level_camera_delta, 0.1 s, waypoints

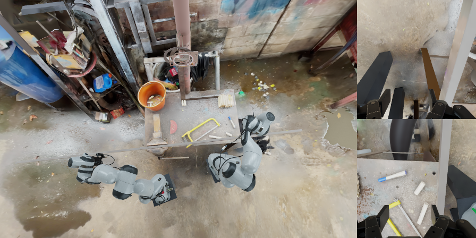R 499 1600 399, -19 98 5, 9 7 -99, 70. L -746 1668 112, 34 94 9, -15 -4 99, 63. Camera 1889, -5 96 28, 100 6 0

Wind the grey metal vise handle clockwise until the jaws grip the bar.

R503498505495499501499 L531509484497505505501
